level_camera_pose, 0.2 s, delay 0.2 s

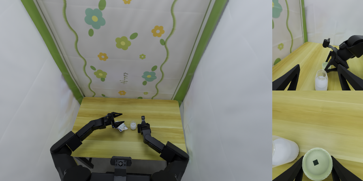R 61 1164 525, -12 77 63, 99 4 13, 45. L -105 1015 521, 96 1 29, 29 0 -96, 66. Camera 1219, 1 78 62, 100 -1 0
R515791381488577563599504513045 L474754380596501529529500404066

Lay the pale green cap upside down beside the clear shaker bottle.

R515796382491577564599501513000 L474754380596501529529500404068
